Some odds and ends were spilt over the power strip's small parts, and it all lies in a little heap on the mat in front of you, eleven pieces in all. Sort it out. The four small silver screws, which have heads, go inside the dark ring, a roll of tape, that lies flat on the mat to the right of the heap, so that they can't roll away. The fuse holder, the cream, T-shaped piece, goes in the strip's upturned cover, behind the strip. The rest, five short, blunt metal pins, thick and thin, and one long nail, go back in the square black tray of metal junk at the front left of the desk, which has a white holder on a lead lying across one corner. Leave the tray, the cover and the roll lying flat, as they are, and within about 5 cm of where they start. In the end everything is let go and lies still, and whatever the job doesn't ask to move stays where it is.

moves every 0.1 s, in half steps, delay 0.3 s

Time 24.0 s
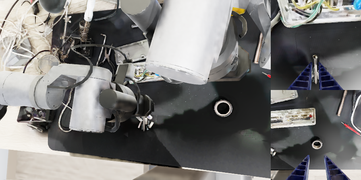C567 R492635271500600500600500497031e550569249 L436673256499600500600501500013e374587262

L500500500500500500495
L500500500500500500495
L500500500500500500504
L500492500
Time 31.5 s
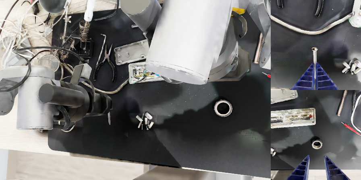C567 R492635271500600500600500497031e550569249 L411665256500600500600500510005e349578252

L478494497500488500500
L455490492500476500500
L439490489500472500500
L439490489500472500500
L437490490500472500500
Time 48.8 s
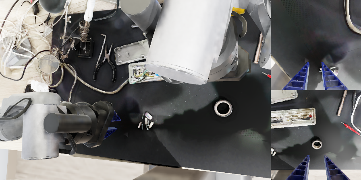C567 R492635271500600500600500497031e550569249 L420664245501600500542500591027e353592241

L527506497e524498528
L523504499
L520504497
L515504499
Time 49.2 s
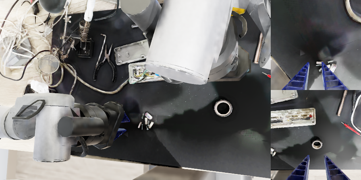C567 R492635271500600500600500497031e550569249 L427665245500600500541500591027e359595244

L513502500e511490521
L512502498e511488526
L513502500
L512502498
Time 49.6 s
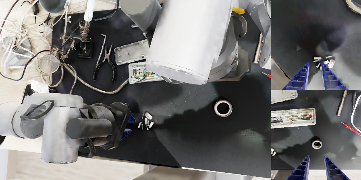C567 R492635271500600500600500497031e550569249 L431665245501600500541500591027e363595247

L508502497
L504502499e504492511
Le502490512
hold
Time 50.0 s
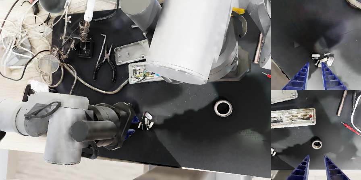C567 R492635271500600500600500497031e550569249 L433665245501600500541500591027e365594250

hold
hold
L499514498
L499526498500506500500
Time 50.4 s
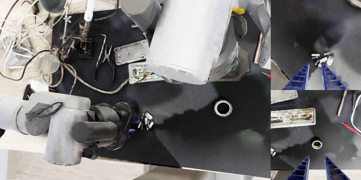C567 R492635271500600500600500497031e550569249 L433665245500600500541500591027e366594251

L497526497
L499522498
L501516497
L501514497
L501510497
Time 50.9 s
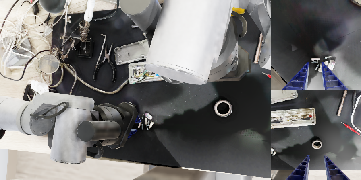C567 R492635271500600500600500497031e550569249 L433670245500600500543499590027e365594250

L501508497e500496506
L501508497e501494508
L501506502
L498502501500500500494
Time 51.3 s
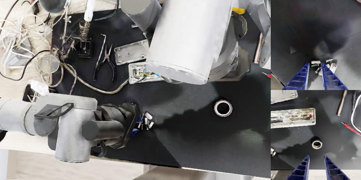C567 R492635271500600500600500497031e550569249 L433672244500600500543500590027e366595250

L499502503500500500494
L501502502500500500487
L501500502500498500487
L499500504500498500489
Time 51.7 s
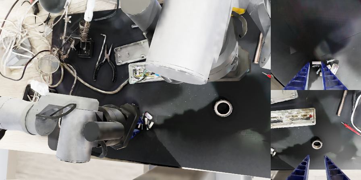C567 R492635271500600500600500497031e550569249 L433673244501600500544500590024e366594251

L499502504500500500490
L501502502500500500494
L501500502502500499494
L501492502502500499494
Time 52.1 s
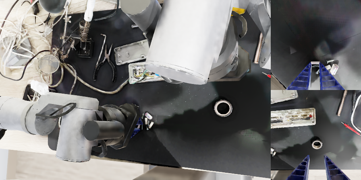C567 R492635271500600500600500497031e550569249 L433673244501600499543500590018e366594251

L498484501500500500504
L500460500
L501442502
L503460503
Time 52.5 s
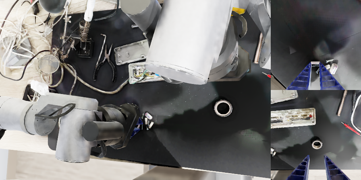C567 R492635271500600500600500497031e550569249 L433672244501600500543500590018e366594251

L501488504
L500498500
hold
hold
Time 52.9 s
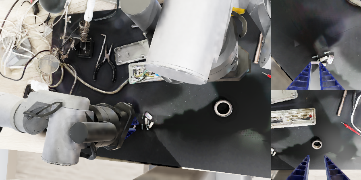C567 R492635271500600500600500497031e550569249 L433665244501600500543500590018e365591253

L473496503
L449494505
Re505472509 L436492503
Re508462510 L435492501
L431492502
L431492502
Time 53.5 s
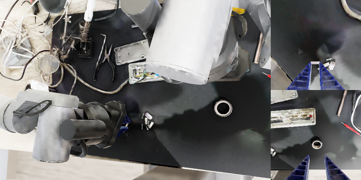C567 R492635271500600500600500497031e550569249 L426664245500600500543500590018e358588251

L434492503
Re505466509 L434492503
R482510489500502500500e493474517 L432492504
R465518484 L431492502e451448455
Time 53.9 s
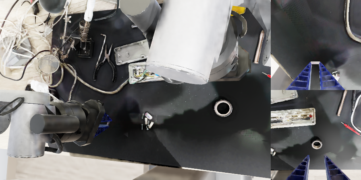C567 R492635271500600500600500497031e550566251 L411662247501600500544500590018e345578246

R449526473498500501500 L431492502e457448453
R449528473 L431492502
R448528471498502501500 L432492504
R449528473e460508526 L430494505
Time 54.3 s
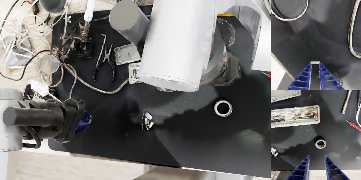C567 R487638269500600501600500495031e548565254 L397661248501600500544500590018e334566239

R451528472500502500479e458504527 L430494507
R451528474500500500479 L429496507
R449530473498500501490 L428498512
R449530475 L429498514
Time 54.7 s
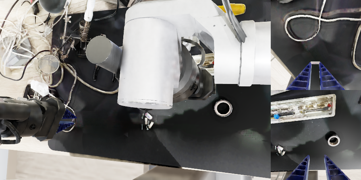C567 R476644264500600500600500493026e539570258 L383659249501600500544500590018e328553231

R452530472499502498500 L430500517
R452530472e447508518 L429504520
R452530472e447506518 L428506524
R452530478499502498500 L431508526
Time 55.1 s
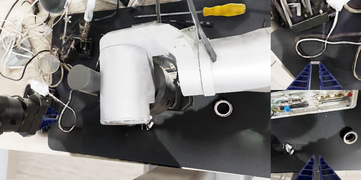C567 R465649259499600500600501492010e529576261 L369658252501600500544500590018e326542227

R453532474 L431512528
R453532474 L431514528
R455532473500502500500 L440526522
R453532474 L453538518
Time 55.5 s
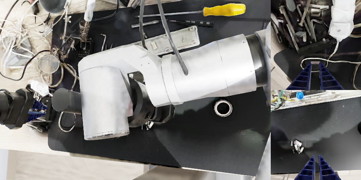C567 R454655253500600500600500490010e518580263 L355659257501600500544500590018e326538225

R455534473e445508500 L475540506
R456532475499502498500e447504499 L490534501
R477520489 L499520496
R482518491 L497508499500500500514
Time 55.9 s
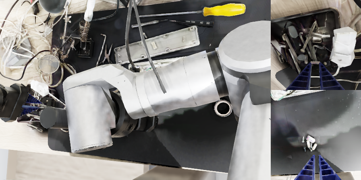C567 R443660248499600500599501489010e507584262 L344665261501600500544500590018e326541226

R478522491 L497502499500500500508
R484516489
R499510496 L501494497
R505506503 L501484497
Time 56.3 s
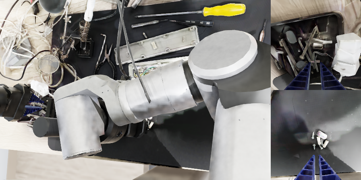C567 R435664244500600500599500488010e499586261 L344668262501600500544500590024e326544227

R507506502 L499478498
R506506500 L501478502
R506506500 L501482502
R505504503e499486511 L501484502
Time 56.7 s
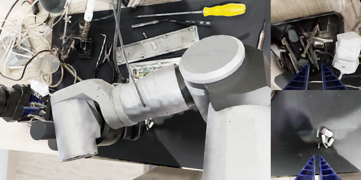C567 R434665243500600500599500488010e497587260 L343666261501600500543500590026e326543226

Re499486511 L500486500
R501500504 L501486502
L503488501
L501488502
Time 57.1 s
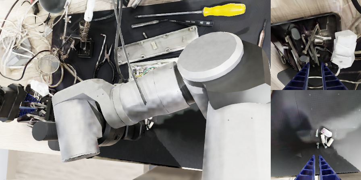C567 R434666243500600500599500488010e497586261 L343663261501600500543500590026e326540225

L501492502
L501496502
hold
hold
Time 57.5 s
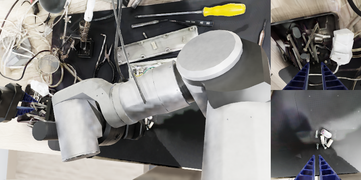C567 R434666244500600500599500488010e497585261 L343661261501600500543500590026e326538225

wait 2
R503506501
R503510501500496500500
R503514503
R503514503500496500500
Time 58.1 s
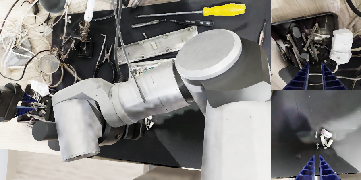C567 R434666244500600500599500488010e497585261 L344660261501600500544500590026e326538225

R503510501
R503510501
R502512499
R502514499
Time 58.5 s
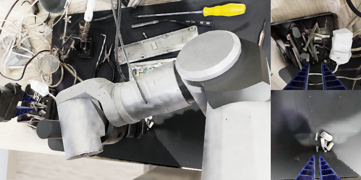C567 R435668244500600500600500491010e497585261 L344660261501600500544500590026e326538225

R500510500
R499508498
R499510498
R499510498
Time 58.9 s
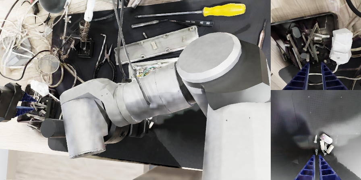C567 R435670244500600500600500491010e497586261 L344660261501600500544500590026e326538225

R499508498
R499506498
R499506498
R497504499
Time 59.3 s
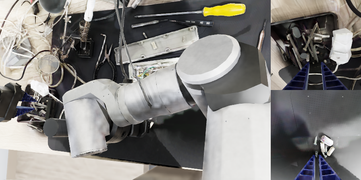C567 R435672244500600500600500491010e497586260 L344660261501600500544500590026e326538225

R497504499
R499504498
R499504498
R499504498
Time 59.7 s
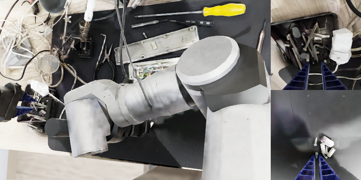C567 R435673244500600500600500491010e497587260 L344660261501600500544500590026e326538225

R500500500
hold
R500498500
R500496500
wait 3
R503498501500500500495
R503500501500500500495
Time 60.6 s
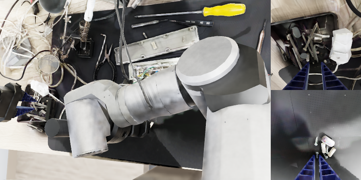C567 R435673244500600500600500491010e497587260 L344660261501600500544500590026e326538225

R500500500500500500495
hold
hold
hold
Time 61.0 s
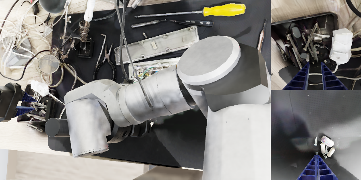C567 R435673244500600500600500491003e497587260 L344660261501600500544500590026e326538225

R500500500500500500507
R500492500
R500482500
R500460500
R501444502
R497462503
R499488503
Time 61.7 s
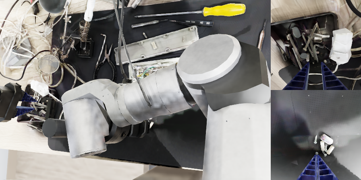C567 R435670244500600500600500491003e497586260 L344660261501600500544500590026e326538225

hold
hold
R523500505 L524498490500516500500
R546500510 L546496480500530500500
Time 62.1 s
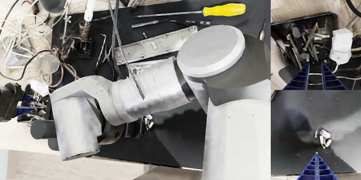C567 R435664244500600500600500491003e498583262 L344660261501600500544500590026e326538225

R559502512 L564494472499534498500
R563500510 L568494469500536500500
R565500510 L570496470499536498500
R563500510 L573496471499536498500
R563502510 L570498476499536498500
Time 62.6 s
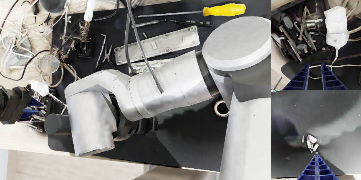C567 R445664247500600500600500491003e507582263 L352659258500600501561500579026e326538225

R563502510e564494485 L575498477497534499500
R562500509e563494481 L573500484499534498507
R561498511 L574502488499536498507
R560500514 L571504491500536500505
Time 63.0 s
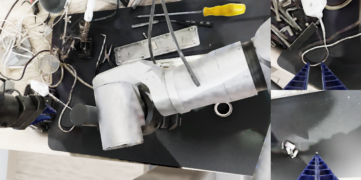C567 R458664250500600500600500491003e520579262 L366658252500600500580500560026e326543228

R561500511 L574506494499536498500
R563500510 L573508497499536498500
R563500510 L571508499499534498500e530572532
R561502511 L571508499499534498500e536572532
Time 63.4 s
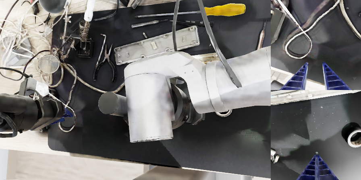C567 R471664253500600500600500491003e533576259 L381659251500600500593500538032e329553234

R561504511e550484466 L572508501500534500500
R556512509e543492464 L570508502500536500500
R547522507 L570508502500536500500
R527526506 L566510501500534500500
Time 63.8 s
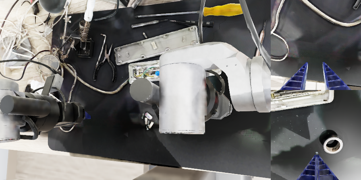C567 R485664256500600500600500492003e544571254 L396661250500600500599500513033e335567241

R513528502 L568510502500534500500
R503518497500500500514 L568510502500534500500
R499508496500500500508 L568508502500536500500e569538529
R497494497 L566510501501536502500e570534527
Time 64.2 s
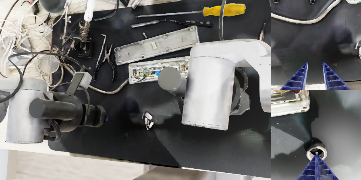C567 R493668258500600500600500491003e550570249 L410662251501600500599499486033e347577250

R499486496 L566510501500532500500
R500488500 L539506502500520500500
R499484503 L530504500500516500500
R500478500 L535506499500518500500
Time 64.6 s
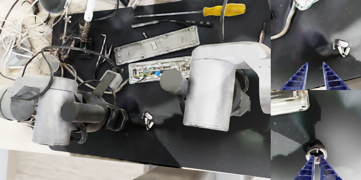C567 R493669257500600500600500491011e550570249 L425664251501600500592499461033e361584257

R501478502 L538506500500518500500
R501484502 L525504500499514503500
R499492503 L521504499499508503500
L519504500500506500500e523492513
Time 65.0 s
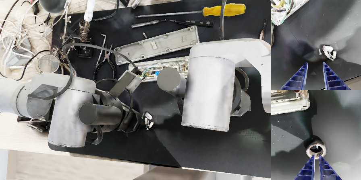C567 R493665257500600500600500491011e551568249 L433665251501600501586499449033e370586260

L515504499e517490513
L513502500
L512502498500502500500
L512502498500504500500
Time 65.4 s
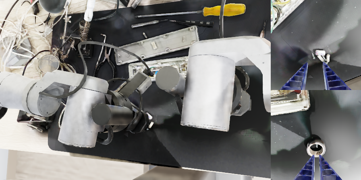C567 R493664257500600500600500491011e551567249 L437665252501600500583500443033e375586262

L512504498
L508504499
hold
hold
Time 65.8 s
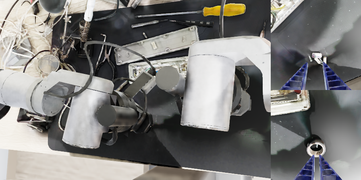C567 R493664257500600500600500491011e551567249 L440665252501600501582500442033e378586263

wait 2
L501510497498496501500
L499518496498490501500
L498522494500492500500
L501524496
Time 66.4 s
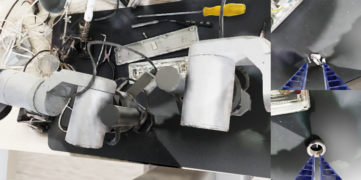C567 R493664257500600500600500491011e551567249 L440666252501600501582500442033e379586263

L501518496
L499514498
L499510498
L501508497
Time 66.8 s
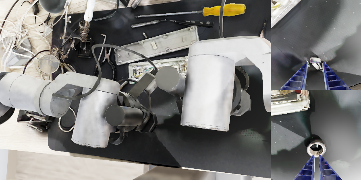C567 R493664257500600500600500491011e551567249 L440670251500600501584500445033e379588262

L501506497498500501494
L501504497498500501494
L501502497499500498487
L501500497499500498487
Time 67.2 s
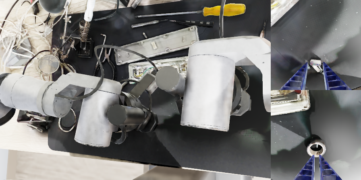C567 R493664257500600500600500491011e551567249 L440672252500600501584500445032e379588262

L499500498500500500487
L499500498500500500488
L499500498500500500494
L500500500500500500494
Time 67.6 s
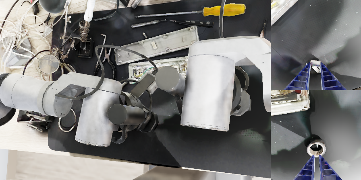C567 R493664257500600500600500491011e551567249 L440672251500600500584500445022e379589262

L500492500500500500494
L500482500500500500504
L501460502
L501442504
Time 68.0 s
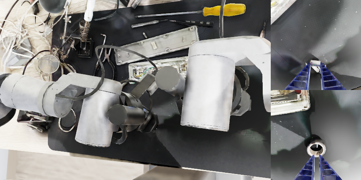C567 R493664257500600500600500491011e551567249 L440672251500600500584500445022e379588262

L504460505
L503486503
hold
hold
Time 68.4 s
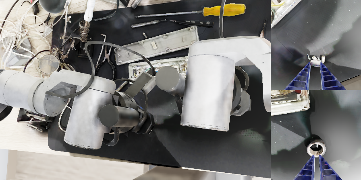C567 R493664257500600500600500491011e551567249 L440664251500600500584500445022e379586263

hold
L473498503500494500500
L450496502500488500500
L438496498500486500500
L437494494499486498500
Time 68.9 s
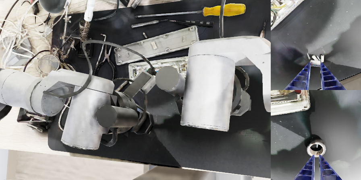C567 R493664257500600500600500491011e551567249 L439663251500600500584500446022e377585263

L435494495499486498500
L435494497499486498500
L435494497499486498500
L434494497500486500500
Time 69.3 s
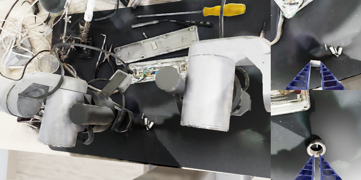C567 R493664257500600500600500491011e551567249 L426662251500600500589500455022e364582260

L435494497500488500500
L435494497499488498500
L434494497499486498500
L433494495500486500500
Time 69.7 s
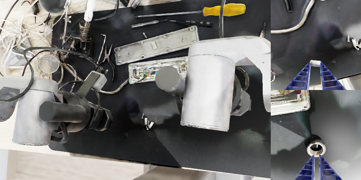C567 R493664257500600500600500491011e551567249 L411661251500600500593500464022e350576254

L433494495500486500500
L434494497500486500500e453456448
R478500497 L434494497500486500500e459454448
R454502496500496500500 L434494497499486498500
